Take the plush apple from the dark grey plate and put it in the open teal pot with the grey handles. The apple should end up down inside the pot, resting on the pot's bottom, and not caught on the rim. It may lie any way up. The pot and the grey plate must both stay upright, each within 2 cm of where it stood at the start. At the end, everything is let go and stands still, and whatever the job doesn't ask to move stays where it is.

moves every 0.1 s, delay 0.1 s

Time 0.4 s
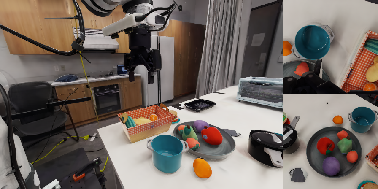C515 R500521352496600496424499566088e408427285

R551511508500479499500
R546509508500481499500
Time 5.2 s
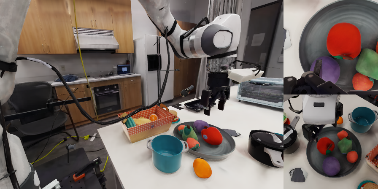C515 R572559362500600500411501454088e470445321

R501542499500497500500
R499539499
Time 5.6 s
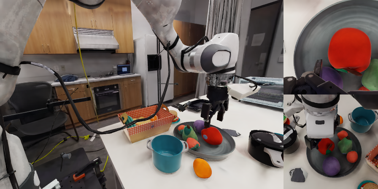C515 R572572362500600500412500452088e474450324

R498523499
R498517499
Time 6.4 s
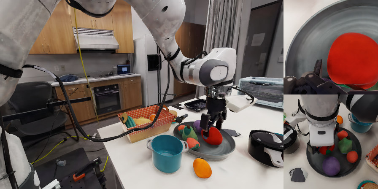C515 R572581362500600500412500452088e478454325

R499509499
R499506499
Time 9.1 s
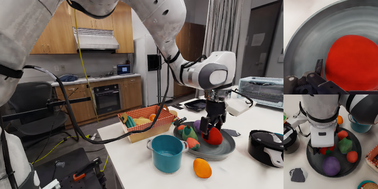C515 R572584361500600500413500451076e478455325

R500499500500500500460
R500500500500500500460
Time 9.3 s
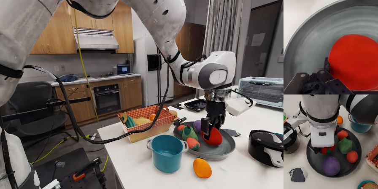C515 R572583361500600500413500451063e478455325

R500500500500500500460
R499490500500500500460
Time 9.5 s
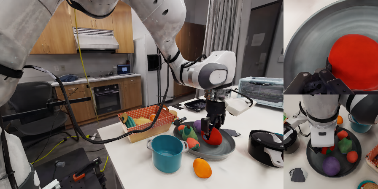C515 R572583361500600500413500451063e478455325

R499480500500500500460
R496460498
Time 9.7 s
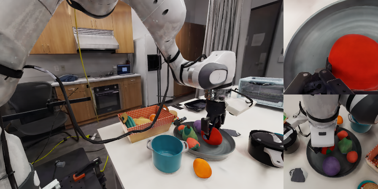C515 R572582362501600501413501451063e477454325

R492443496
R479435491
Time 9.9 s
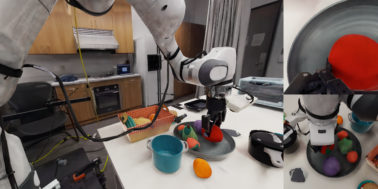C515 R573576362502600502413502451063e475451324

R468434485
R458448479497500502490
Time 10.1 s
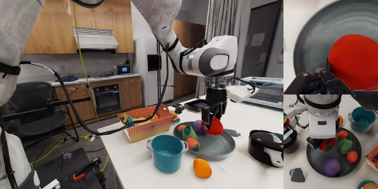C515 R570566362502600503413503451063e471446321

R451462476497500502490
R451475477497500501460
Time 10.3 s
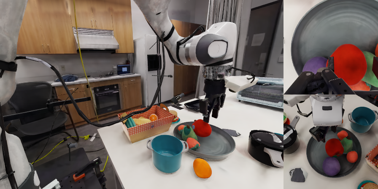C515 R565559359501600503413502451048e465441318

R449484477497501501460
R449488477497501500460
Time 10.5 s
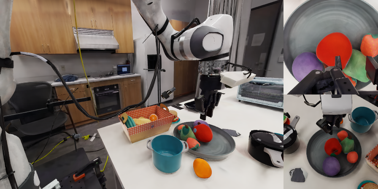C515 R558557357500600503413501450033e460437315

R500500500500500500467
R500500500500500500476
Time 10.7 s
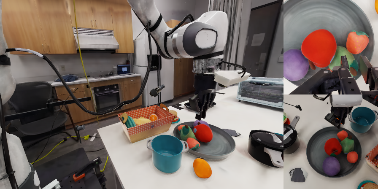C515 R552556354499600502414500450014e457434313

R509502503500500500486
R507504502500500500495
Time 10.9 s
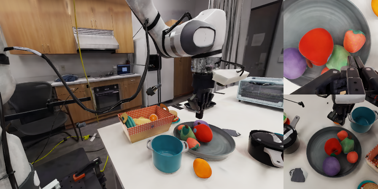C515 R553555355499600503414500450000e456434313

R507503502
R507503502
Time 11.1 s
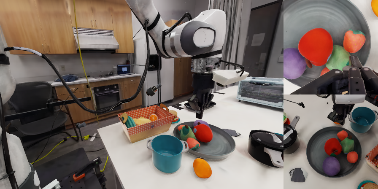C515 R553555355499600502414500450000e456434313

R507503502
R516501510499501500540
R524499516499501500540
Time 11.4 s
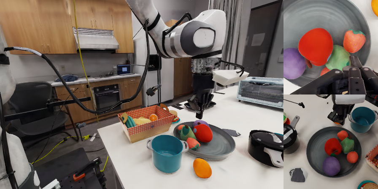C515 R553556355499600503414500450002e456434313

R523499516499501500540
R523501518498502500540
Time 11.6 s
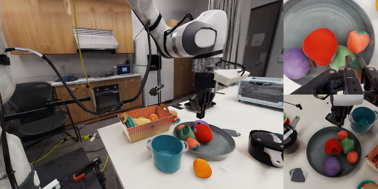C515 R556555357501600503414502449020e458435314

R520502517497502501540
R519502516497503502540
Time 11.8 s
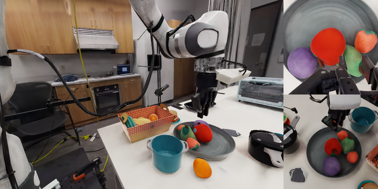C515 R559556359501600503414503449037e460437316

R517501515497503502540
R515501512497503502540
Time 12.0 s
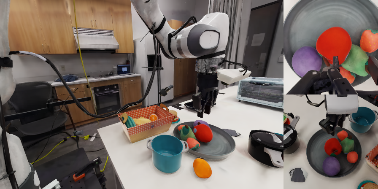C515 R561556361501600503414502449054e462438317

R513501510497503501533
R512501509497503501524
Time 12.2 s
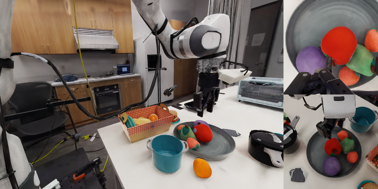C515 R563556362501600503414502449072e463439318

R510500509497503501516
R510500508497503502507
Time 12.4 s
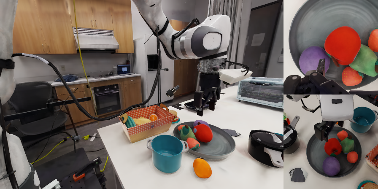C515 R564557363501600503414503449088e464440319

R508500507497503502500
R506499505497503502500
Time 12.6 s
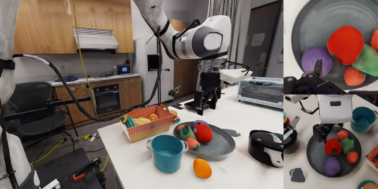C515 R565557364501600503414502449088e465441319

R504499504497503501500
R502499503497503501500
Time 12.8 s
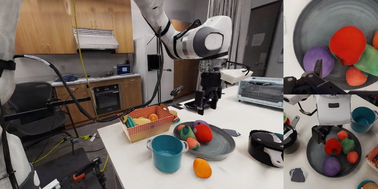C515 R566557365501600502414502449088e466442319

R501499502497503501500
R501499501497503501500
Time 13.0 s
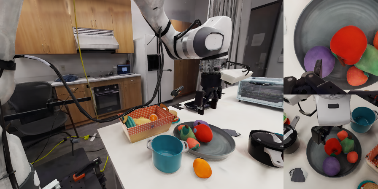C515 R566557365501600502414502449088e466442320

R501499501497503501500
R502499500497502501500
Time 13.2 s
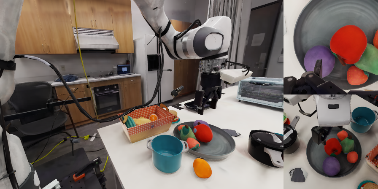C515 R566557365500600502413501450088e466442320

R502499499497501501500
R502500498
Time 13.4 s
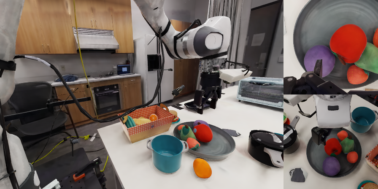C515 R566556366500600501413500451088e466442320

R502500498
R501500498
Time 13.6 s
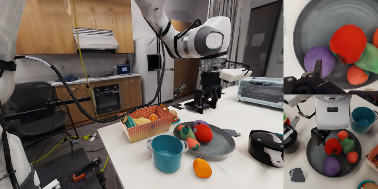C515 R566556366500600500413499451088e467443321

hold
hold
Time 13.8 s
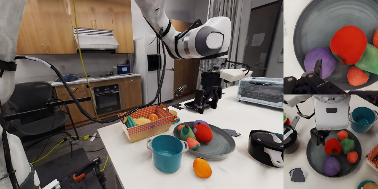C515 R567556365500600499413499451088e467443321

hold
hold
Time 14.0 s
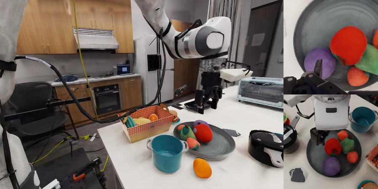C515 R567556365500600499413499451088e467443321

hold
R496510499
R493521498
R493536498
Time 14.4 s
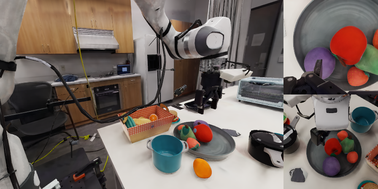C515 R566558365499600499413499451088e467443321

R495546499501500499500
R497540500502500498500
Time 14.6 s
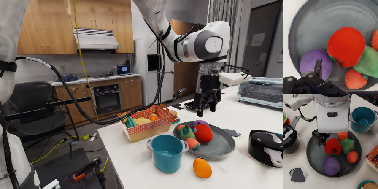C515 R565563365498600498413497451088e469445322

R499538501502500498500
R499532502503500498500
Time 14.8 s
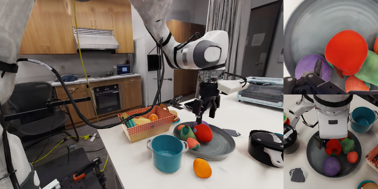C515 R565569364498600498413497451088e470446323

R500527503503500498500
R500524504503500498500
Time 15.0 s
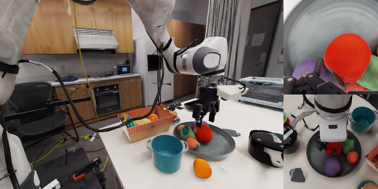C515 R565573364499600497413497451088e472448324

R499518505503500498500
R499515505504500498500
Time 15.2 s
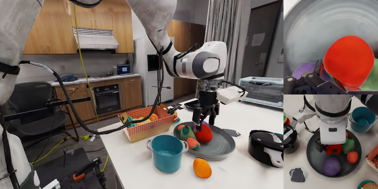C515 R565576364499600497413498451088e473449324

R499513505504500498500
R498512505504500499500
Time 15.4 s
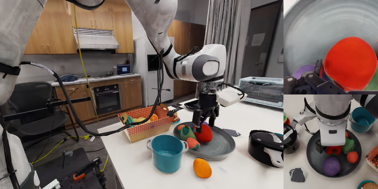C515 R565578364499600497413498451088e473450325

R498513505504500499500
R498513505504500499500
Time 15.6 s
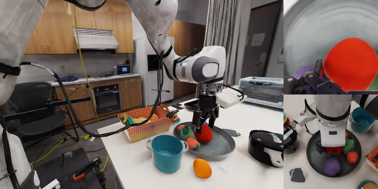C515 R565579364499600497413498451088e474450325

R499513505504500499500
R499510504504500499500
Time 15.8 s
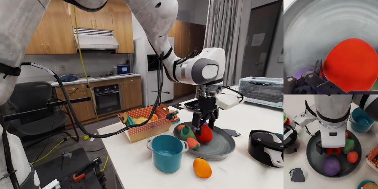C515 R565581364499600497413498451088e474451325

R499507504504500499500
R499504505504500499500
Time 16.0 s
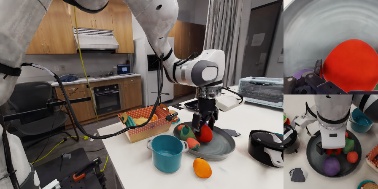C515 R565582364499600497413498451088e475451326

R499503505504500499500
R500502505504500499500
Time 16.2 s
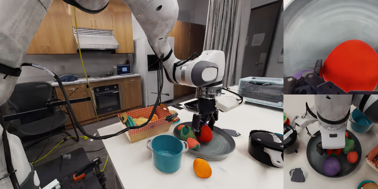C515 R565582364499600497413498451088e475452326

R499503503504500499500
R499502501
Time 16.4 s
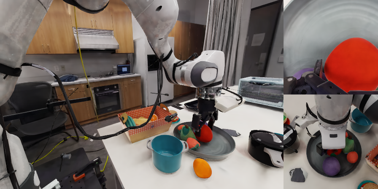C515 R565582365500600499412500452088e475452325

R498501500
hold
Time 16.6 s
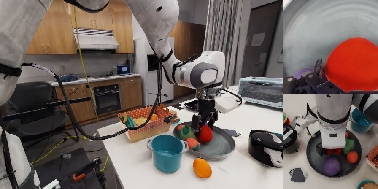C515 R565583365500600500412500452088e475452325

R499498500
R499498500
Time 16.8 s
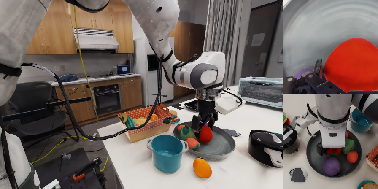C515 R565583365500600501413501451088e475452325

R499498500
R499498500
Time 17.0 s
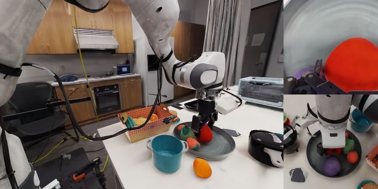C515 R565583365500600501413501451088e475452325

R499498500
R499498500
R499498499
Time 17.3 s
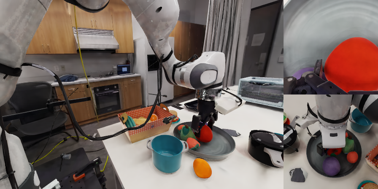C515 R565583365500600501413501451088e475451325

hold
hold
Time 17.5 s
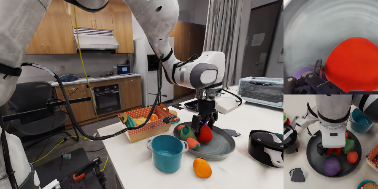C515 R565583365500600501413501451088e475451325

hold
hold
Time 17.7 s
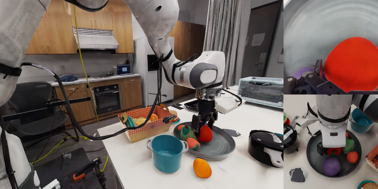C515 R565583365500600501413501451088e475451324

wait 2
R500500500499500500460
R500500500499500500460
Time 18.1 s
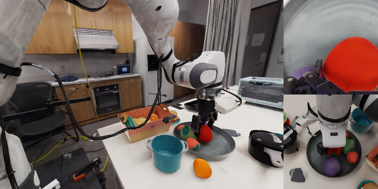C515 R565583365500600501413501451085e475451324

R500500500499500500460
R500499500499500500460
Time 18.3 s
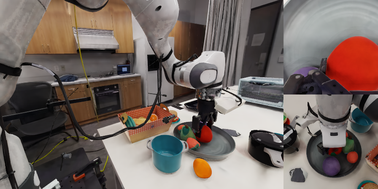C515 R565583365500600501413501451067e475451324

R500500500499500500460
R500500500499500500460
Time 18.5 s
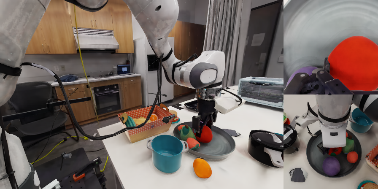C515 R565582365500600501413501451067e475451324

R500489499499500500460
R500477499
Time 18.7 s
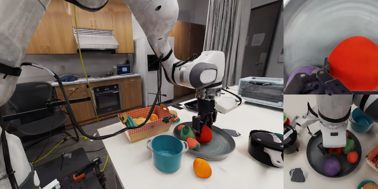C515 R565582365501600501413501451067e474451324

R497455497
R494436494
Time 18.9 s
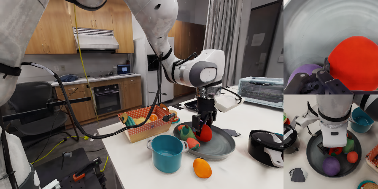C515 R565579366500600501413501451067e473449324

R481429487
R469429480
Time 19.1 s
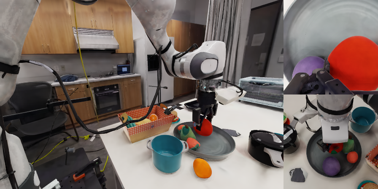C515 R564569366500600501413501450067e469445321

R458447474
R451464471
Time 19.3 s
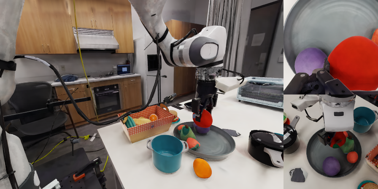C515 R560559363501600502414501450067e463439318

R449477470
R461488476
